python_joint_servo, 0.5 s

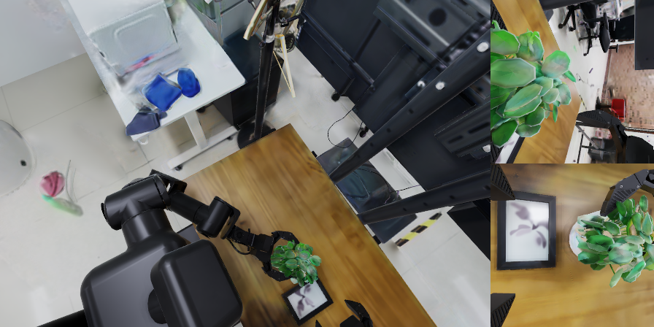R joints -2 -110 25 -126 -43 10 47, 324 -291 108, 0 42 -91, 100 0 0, 108. L joints 4 29 -47 -135 17 37 10, 321 -119 91, 62 -70 -35, -74 -67 0, 105. Camera 178 8 1012, 17 29 -94, 87 -50 0
right.servo_j([-0.028, -1.915, 0.436, -2.199, -0.755, 0.166, 0.827])
right.gripper.move(0.108)
left.servo_j([0.075, 0.515, -0.819, -2.364, 0.292, 0.642, 0.178])
left.gripper.move(0.105)

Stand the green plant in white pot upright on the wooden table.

left.servo_j([0.116, 0.567, -0.804, -2.432, 0.300, 0.653, 0.193])
left.gripper.move(0.107)
